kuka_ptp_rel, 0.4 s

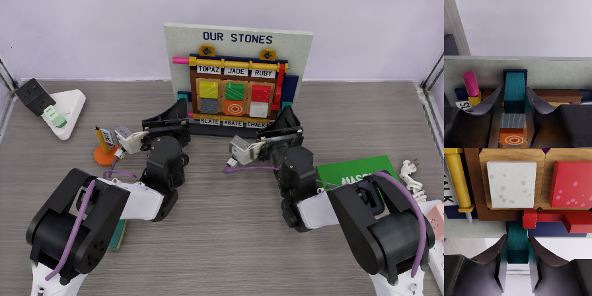R joints 22 131 62 69 11 -90, 553 -148 122, 98 20 0, 0 -1 100, 22. L joints -27 136 74 62 -35 -90, 575 92 123, 99 14 -1, 1 0 100, 22. Camera -11 2 861, 54 -1 -84, -1 -100 1

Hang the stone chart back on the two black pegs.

R: PTP_REL {A1 0.11, A2 0.27, A3 0.09, A4 0.17, A5 0.11, A6 0.01}
R: GRIP(0.0)
L: PTP_REL {A1 -0.19, A2 0.36, A3 0.16, A4 0.28, A5 -0.16, A6 -0.03}
L: GRIP(0.0)
